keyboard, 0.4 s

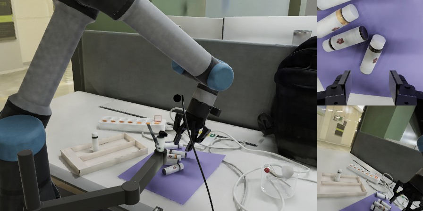R 84 464 936, -40 89 -22, 75 18 -64, 42. Camera 566, 0 33 94, 100 0 0

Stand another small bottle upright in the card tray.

> a6 f12 s3 k5 e8 l2 x1
